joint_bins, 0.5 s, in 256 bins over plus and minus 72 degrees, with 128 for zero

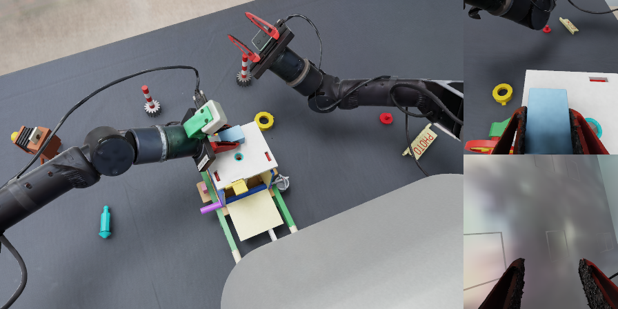R joints 14 144 -96 -20 53 123, 580 -125 321, 52 63 58, -15 73 -66, 40. L joints -28 149 -77 -18 29 37, 437 -33 212, -1 -87 -49, -100 2 -1, 30. Camera 169 79 783, 37 -16 -91, -40 -92 0

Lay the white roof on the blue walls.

128 128 128 128 128 128 109 131 128 127 128 127 131 0
